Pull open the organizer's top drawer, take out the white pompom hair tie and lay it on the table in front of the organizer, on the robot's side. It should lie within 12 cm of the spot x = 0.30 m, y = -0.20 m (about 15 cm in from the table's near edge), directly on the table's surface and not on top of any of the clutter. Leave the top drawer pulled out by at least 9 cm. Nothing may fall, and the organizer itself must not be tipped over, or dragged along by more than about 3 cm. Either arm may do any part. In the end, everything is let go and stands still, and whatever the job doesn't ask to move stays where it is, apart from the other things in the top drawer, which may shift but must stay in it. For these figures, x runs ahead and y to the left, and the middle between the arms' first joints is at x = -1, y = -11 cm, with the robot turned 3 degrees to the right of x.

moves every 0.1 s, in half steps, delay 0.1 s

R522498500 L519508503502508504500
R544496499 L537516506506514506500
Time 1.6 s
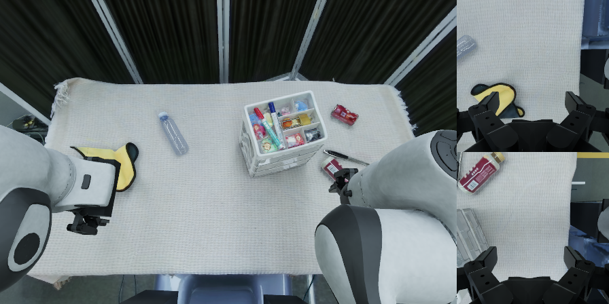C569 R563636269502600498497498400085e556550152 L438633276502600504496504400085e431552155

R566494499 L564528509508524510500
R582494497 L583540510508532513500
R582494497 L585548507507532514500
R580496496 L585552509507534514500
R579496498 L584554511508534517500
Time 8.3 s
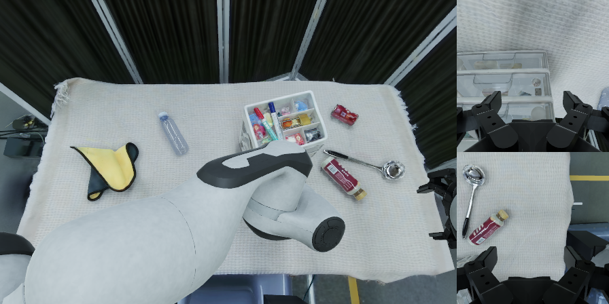C569 R611632267502600498498498400085e558546162 L535675304486581557403500477080e455556229

L504518529
L506520526494504498500
L506522526494504498500
L506522526494504498500
L506520523494504498500
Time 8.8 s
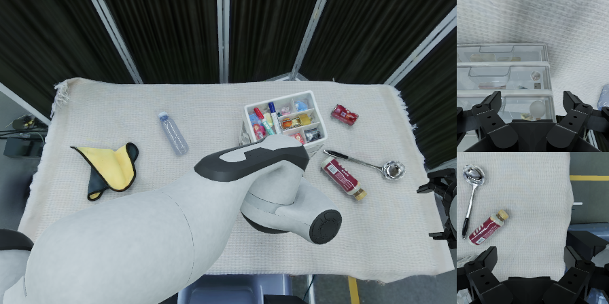C569 R611632267502600498498498400085e558546162 L533674307485580558403500476080e455556230

L507520519494506498500
L507518514494506498500
L508518513494506498500
L508518513494506498500
L508518513494506498500
L508518513494506498500
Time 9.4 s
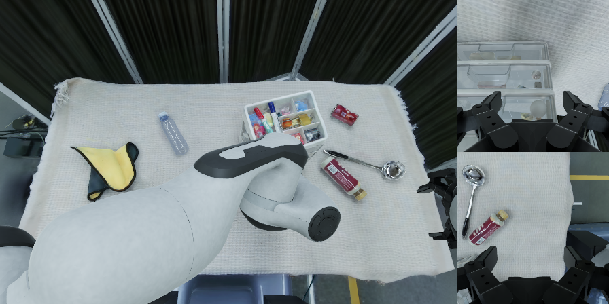C569 R611632267502600498497498400085e558546162 L533675309486580558403500476080e455557231

L507516512494504498500
L503514509
L504508505
hold
L503496495
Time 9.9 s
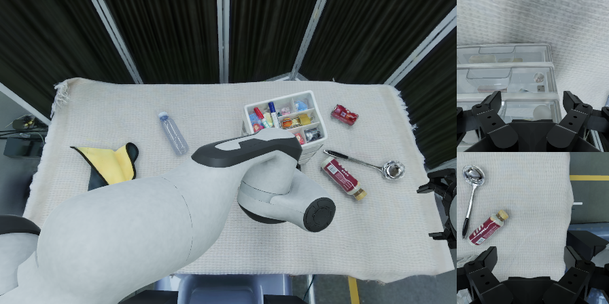C569 R611632267502600498497498400085e558546162 L534678311488582555403500478080e455558234

L502492494
L500492493
L499492494
L498494496
L495494497
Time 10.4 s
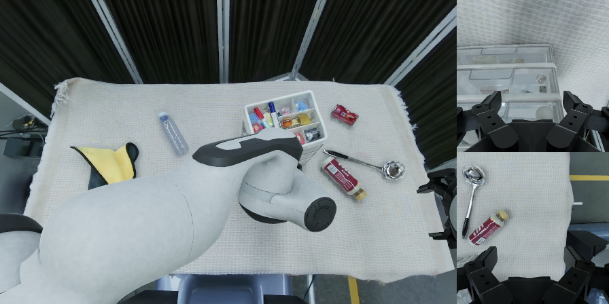C569 R611632267502600498497498400085e558546162 L535678310488582555402501478080e455559235

L495494497
L495494497
L495494497502498501472
L495496497502498501472
L495498497501498503474
L496500495500500500488
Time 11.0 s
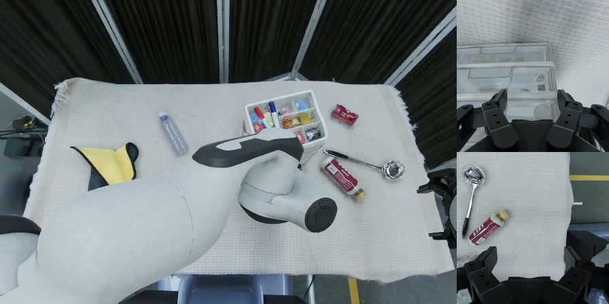C569 R611632267502600498497498400085e558546162 L535677311488582556402500478064e455558234

L497500498500500500488
L497500498500500500488
L497500498
L497500498
L497500498
L497500498
L504502483
L511504469
L516504444
L523504424
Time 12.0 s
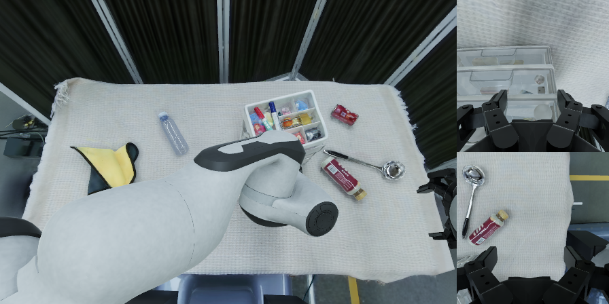C569 R611632267502600498497498400085e558546162 L535677308488582556402500478064e456558233

L527504407
L531504398
L531504398
L530504402
L527504417
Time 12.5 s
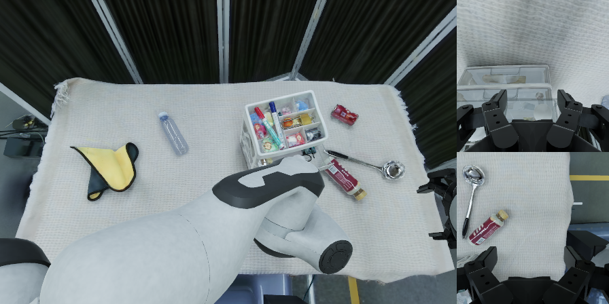C569 R611632267502600498497498400085e558546162 L539677293488581558402500479064e458555227

L524504429
L519504447
L514504461
L511504476496498499518
L508504484496496499518
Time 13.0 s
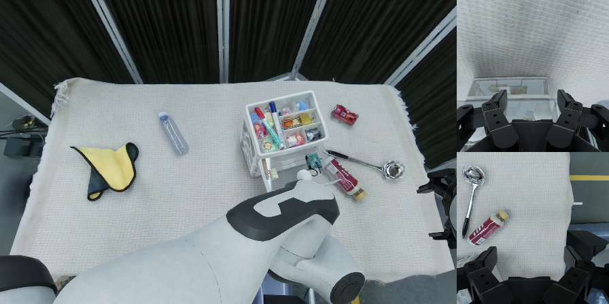C569 R611632267502600498497498400085e558546162 L542677283488581558402500479064e459554223

L509504487494496501518
L508504488496496499508
L507504490496496499500
L507504493496496499500
L506504494496496499500
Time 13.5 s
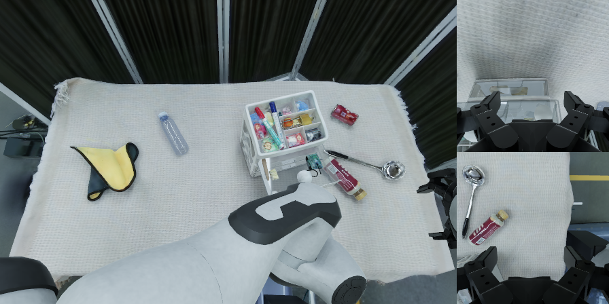C569 R611632267502600498497498400085e558546162 L542677282488581558402500479082e459554223

L507504497
L506502502
L507502504
L506502506
L508494484494500498500
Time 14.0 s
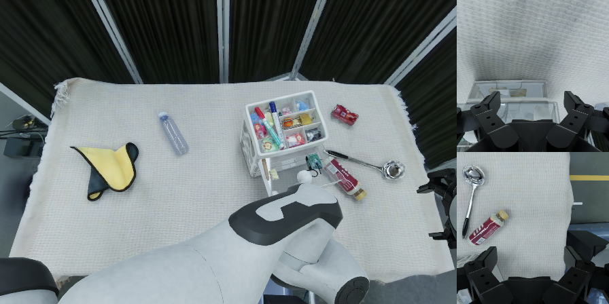C569 R611632267502600498497498400085e558546162 L542677281487581557402500478082e459554222

L510484463489500498500
L516460455482502498500
L517432461476502496500
L517400490470502491500
L518376517466502489500
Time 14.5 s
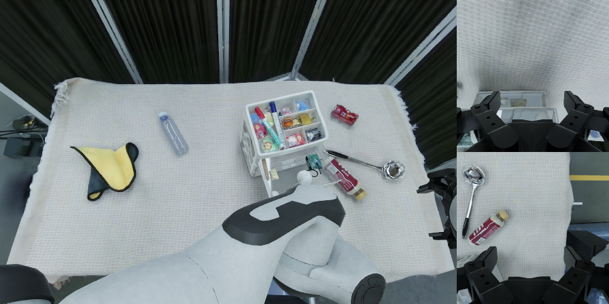C569 R611632267502600498497498400085e558546162 L546673273487588545403498475082e458552221

L519394554470502487500
L521422579476502489500
L523454588478500493500
L526482580477500494500
L531500572477500494500
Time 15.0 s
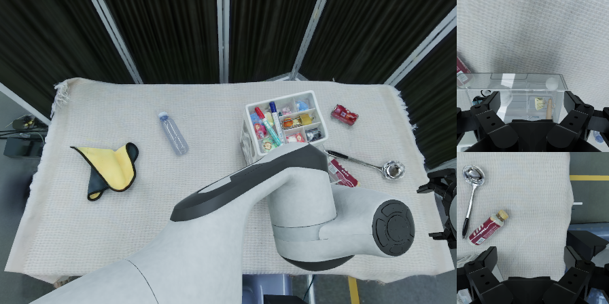C569 R611632267502600498497498400085e558546162 L549655283493595529403500474082e454550218

L532510563479502495500
L529514553483502496500
L524510543487502498500
L521506533489502498500
L517502528491502499500
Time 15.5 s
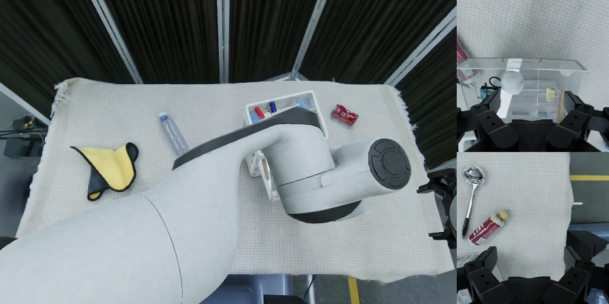C569 R611632267502600498497498400085e558546162 L552655293495598519404500473082e455555228

L515500525494502498500
L512500525494504498500
L512500525496504499500
L512502525496504499500
L510504521
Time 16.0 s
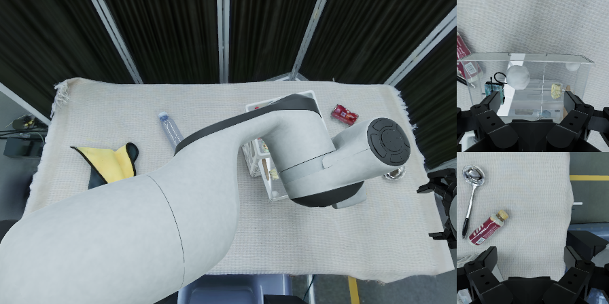C569 R611632267502600498497498400085e558546162 L554654296496599515404500473082e456557232

L509504516
L508506510
L507504507
L507504504
L507504504
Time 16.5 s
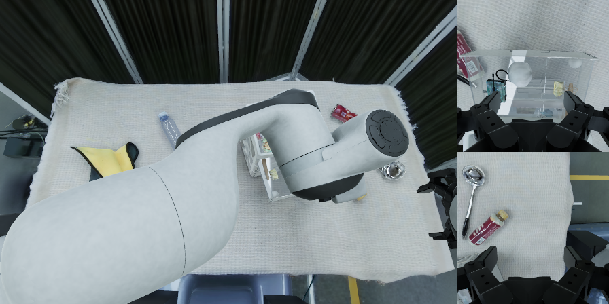C569 R611632267502600498497498400085e558546162 L555655298496599514404500473082e456559234

L507504504
L505502503
L503502502
hold
hold
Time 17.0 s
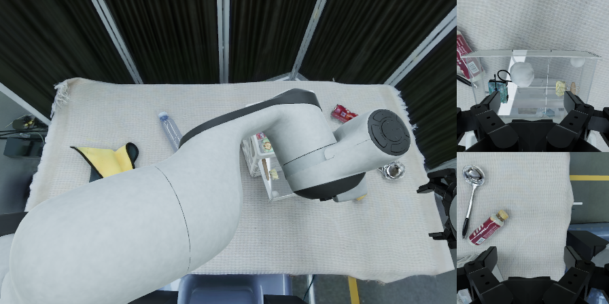C569 R611632267502600498497498400085e558546162 L555655298496599514403500474082e457559234

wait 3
L503506499496504499492
L510514500493510500492
L518526498487520498482
L528536497483526496489
L531546497483524496485
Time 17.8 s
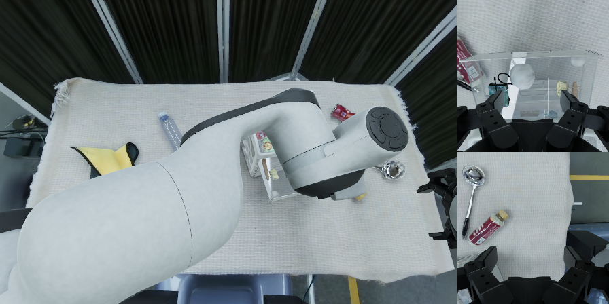C569 R611632267502600498497498400085e558546162 L556657298497599511402499480068e457561236

L530554499485520497495
L524540497489512498495
L517536500494506498500
L512530501
L507526504
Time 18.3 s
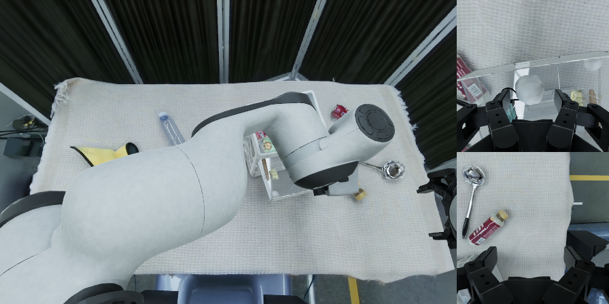C569 R611632267502600498497498400085e558546162 L560665298498600502401499490058e459566242

L506524506
L506520509
L506520509504502498500
L507520512507502497500
L507520512507502497500
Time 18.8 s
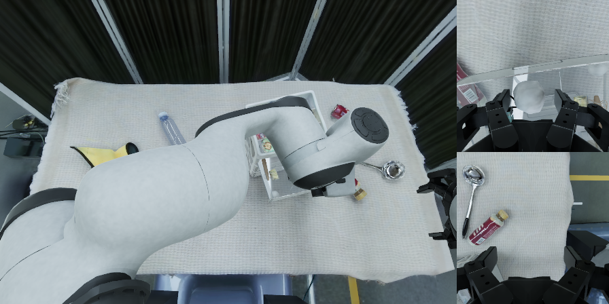C569 R611632267502600498497498400085e558546162 L559669297498600500401498490058e460568244

L505520511507502497500
L505516511507502497500
L505510511508502498500
L503506509508502498500
L503502509508502498500
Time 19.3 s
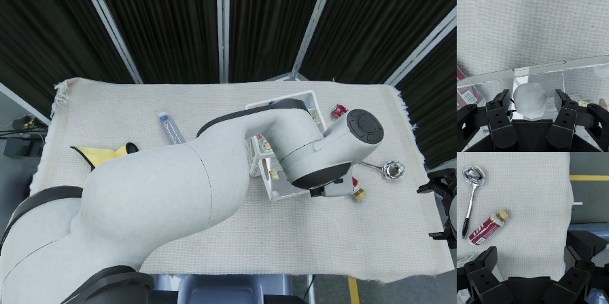C569 R611632267502600498497498400085e558546162 L560672297498600499401498490058e461569245

L503502509508502498500
L502502511508502498500
L502502508507502500500
L499504504
L497504501
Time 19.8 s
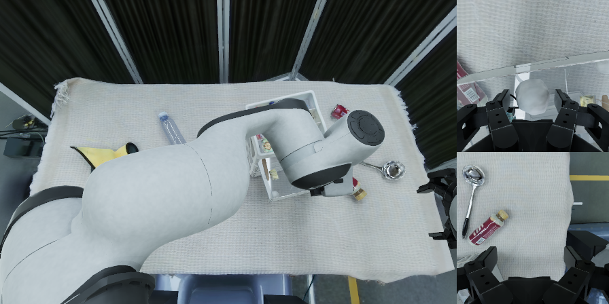C569 R611632267502600498497498400085e558546162 L560672298499600502400499491058e461569245

L498504499
L497502498
hold
hold
hold
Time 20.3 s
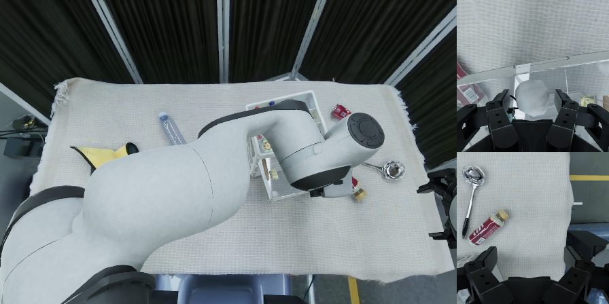C569 R611632267502600498497498400085e558546162 L560672298499600503400499491058e461569245

hold
hold
L497498501500500500460
L497498501500500500460
L497498501500500500460
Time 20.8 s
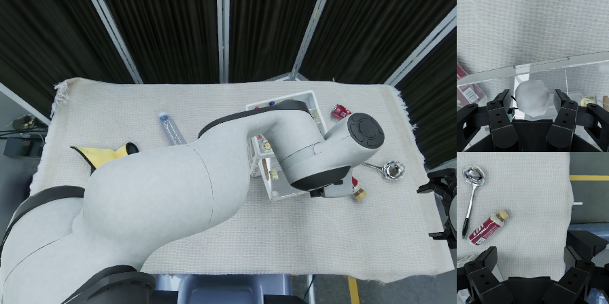C569 R611632267502600498497498400085e558546162 L560673298499600503400499491049e461569245

L497498501500500500460
L497498501500500500465
L497498501500500500465
L498498499500500500465
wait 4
L498478499
L499456497
L499426497
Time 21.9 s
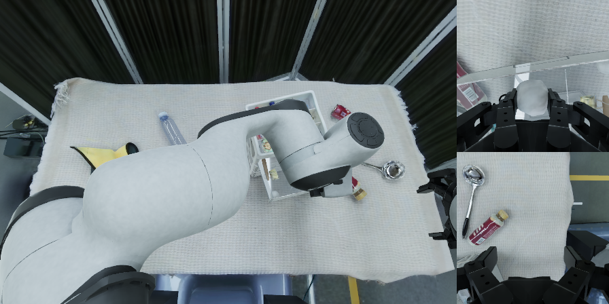C569 R611632267502600498497498400085e558546162 L560672299499600503400499491035e461569244

L500404493
L500400490
L501404488
L502434487493502500490
L502462489491502499490
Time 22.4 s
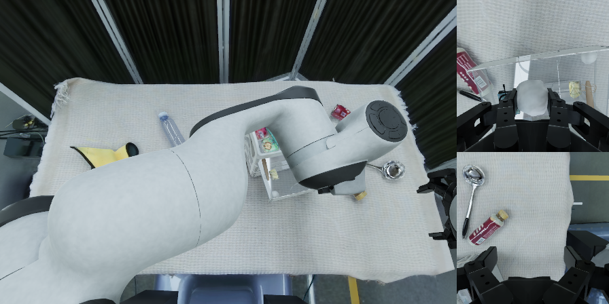C569 R611632267502600498497498400085e558546162 L560658299498600508401499490035e459564240

L503486488488502499490
L503496488488502499490
L505498489487502498490
L505498489487504498490
L507498493491504499490
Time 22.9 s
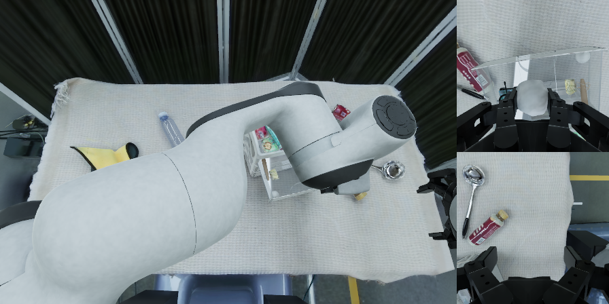C569 R611632267502600498497498400085e558546162 L560655298498600507401499490035e459563238

L508496498494502498490
L509498501
L507502500
L507504500
L506506499
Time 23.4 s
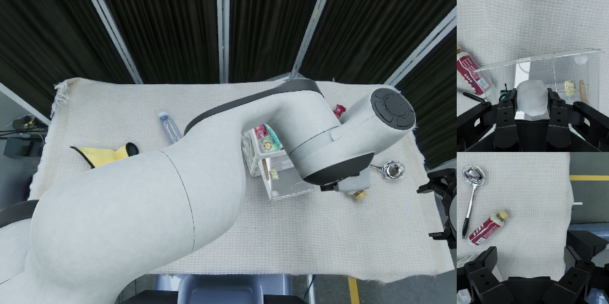C569 R611632267502600498497498400085e558546162 L560654298499600503400499491035e458563239

L504504498
hold
hold
hold
hold
hold
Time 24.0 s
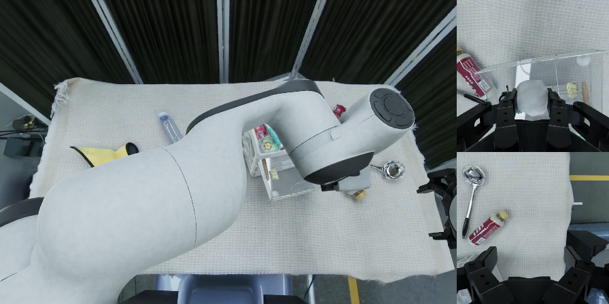C569 R611632267502600498497498400085e558546162 L561655298499600502400500491035e459563239

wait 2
L479498488
L461498476
L437498457
L414498445
L402498441503500499490
L392498439
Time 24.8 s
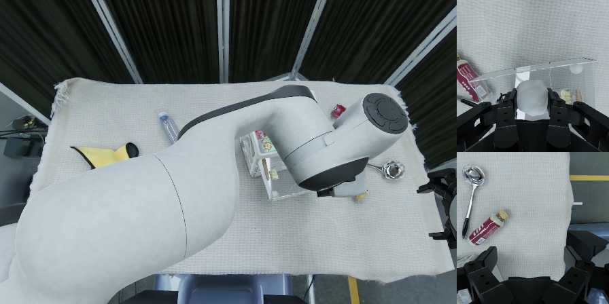C569 R611632267502600498497498400085e558546162 L557654293500600500400500491035e456560236

L386500437
L386502437506498502490
L383504438506498502490
L383506440508498503490
L384508443509498504490
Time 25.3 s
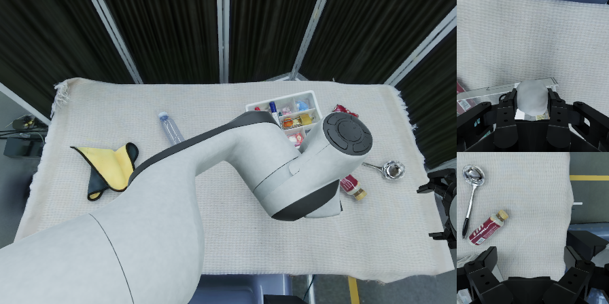C569 R611632267502600498497498400085e558546162 L543653282502600497400501492035e449550219

L383510445511498505490
L382512447511496505490
L382514449511496505490
L390536459512496503490
L401558467512496503490
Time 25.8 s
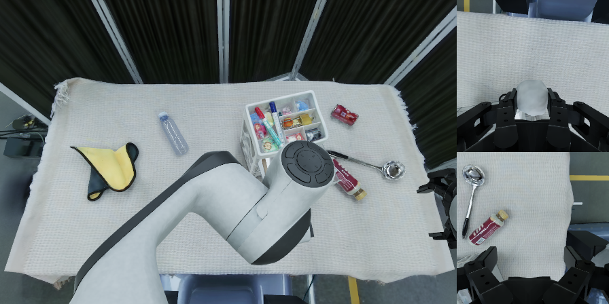C569 R611632267502600498497498400085e558546162 L528654270501600495400500493035e449545197

L417572473511496502490
L437590482507496500490
L455598491506496499490
L469604499
L480610501
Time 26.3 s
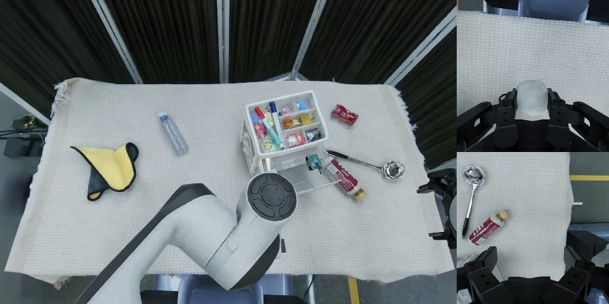C569 R611632267502600498497498400085e558546162 L518665266500600499400500492035e449544190

L485618504
L489620505
L492622504
L494618501
L496608499496496495490
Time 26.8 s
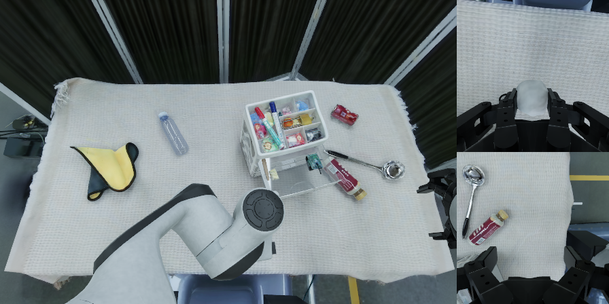C569 R611632267502600498497498400085e558546162 L516683266498600502400498493035e448546207

L497580498496496495490
L498566496
L501552498
L502546501
L503542499
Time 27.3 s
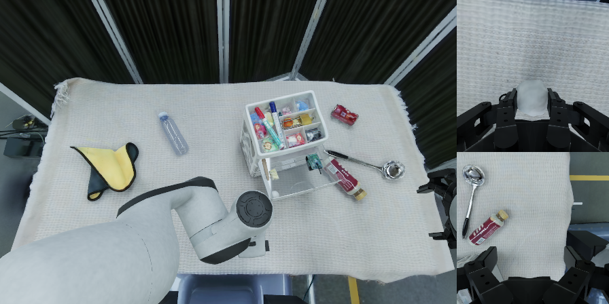C569 R611632267502600498497498400085e558546162 L515696266500600499400499492035e447551224

L503534499
L501530498
L502528501
L500530500
L500530500
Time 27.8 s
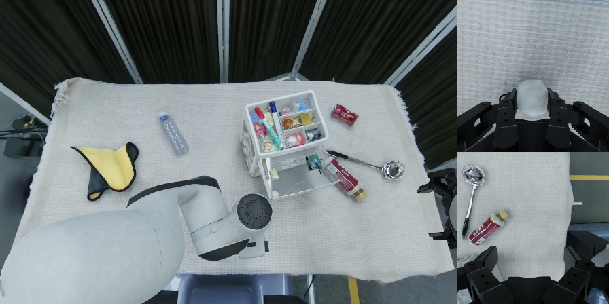C569 R611632267502600498497498400085e558546162 L515701266499600499400499492035e448553228

L501532498
L503526499
L503520499
L503516499
L502512501
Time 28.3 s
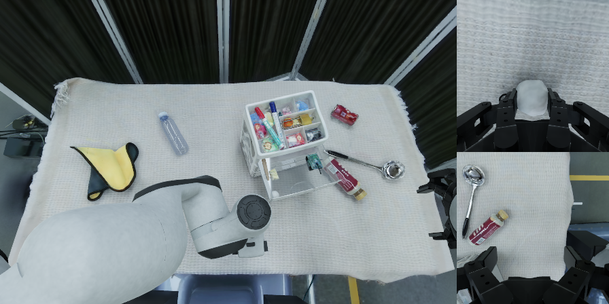C569 R611632267502600498497498400085e558546162 L515704266499600499400499491035e449555231

L500510500
L501510498
L499508497
L499504497
hold
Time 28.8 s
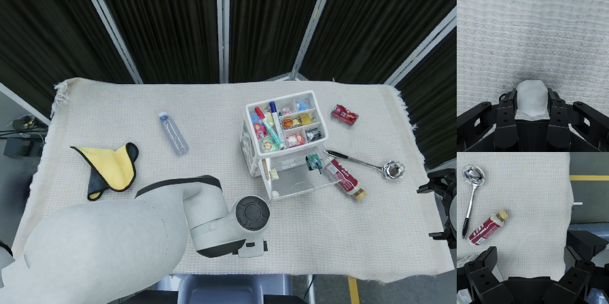C569 R611632267502600498497498400085e558546162 L516705266500600500400500491035e450556232

hold
hold
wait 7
L497498501502500501517
L497498501502500501517
L497498501502500501517
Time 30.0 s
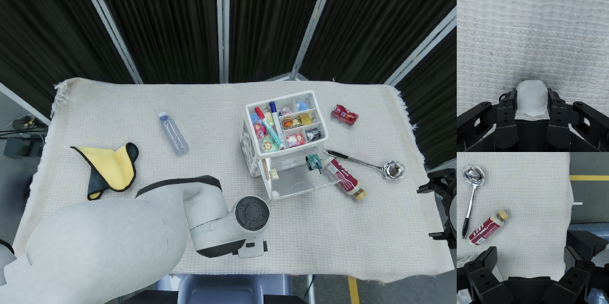C569 R611632267502600498497498400085e558546162 L516705266500600500400500491038e450556233

L498498499500500500510
hold
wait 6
L498480499500500500506
L497462498500500500506
L497430498499500502517
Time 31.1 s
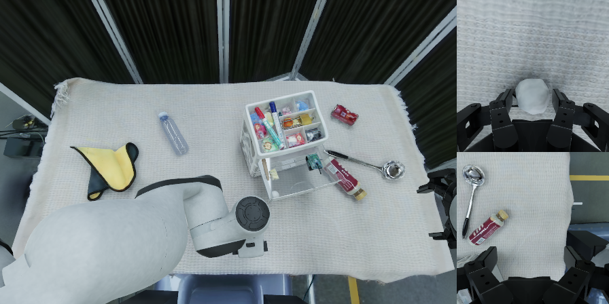C569 R611632267502600498497498400085e558546162 L516704266501600500400501491055e449555231

L492406497499502502511
L486392500501502503521
L480388501502502504511
L477404499503502507515
L478418497503502507506
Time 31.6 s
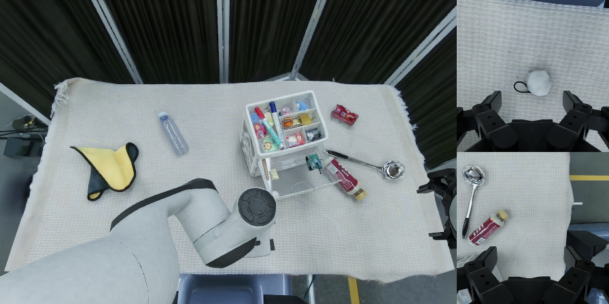C569 R611632267502600498497498400085e558546162 L518688266502600499401502490080e447548217

L482450495502502504505
L487474494
L491494492
L497504491493502500500
L500506490491502499500
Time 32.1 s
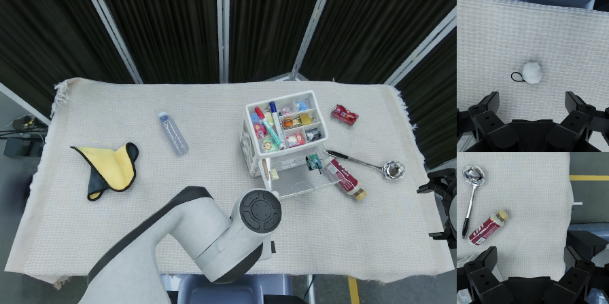C569 R611632267502600498497498400085e558546162 L515679267499600504401499490085e449545201

L503504492492502497500
L504504493492502497500
L505502496
L504502498
L507502500
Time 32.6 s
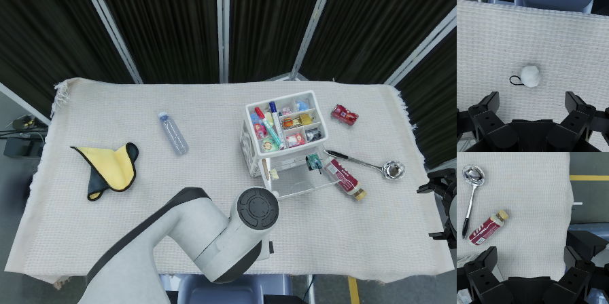C569 R611632267502600498497498400085e558546162 L515680266499600501400499491085e449545201

L507500500
L507500500
L506500502
L506500502
L506500502
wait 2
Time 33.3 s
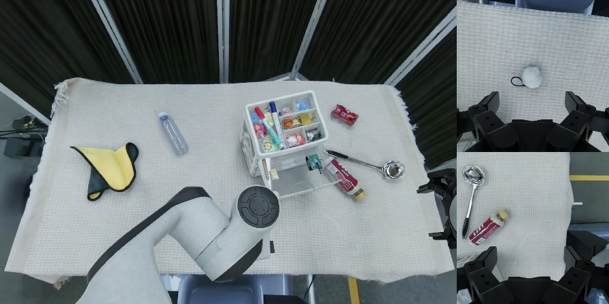C569 R611632267502600498497498400085e558546162 L516680266500600500400500491085e449545202

hold
hold
hold
hold
hold
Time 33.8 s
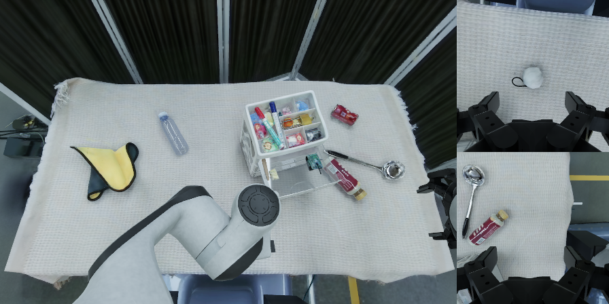C569 R611632267502600498497498400085e558546162 L516680266500600499400500491085e449545203

hold
hold
hold
hold
hold
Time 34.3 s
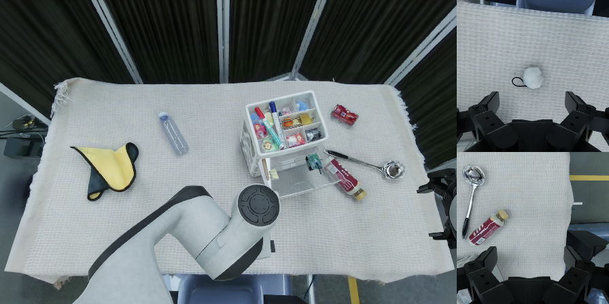C569 R611632267502600498497498400085e558546162 L516680266500600499400500491085e449545203

hold
hold
hold
hold
hold
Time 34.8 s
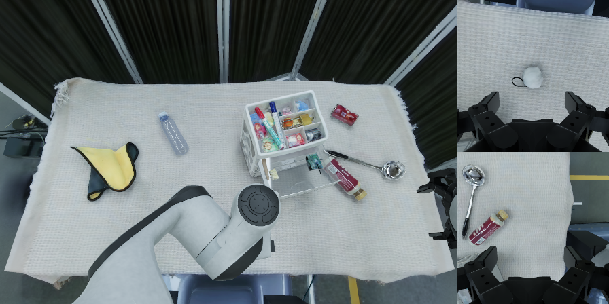C569 R611632267502600498497498400085e558546162 L516680266500600499400500491085e449545203

done
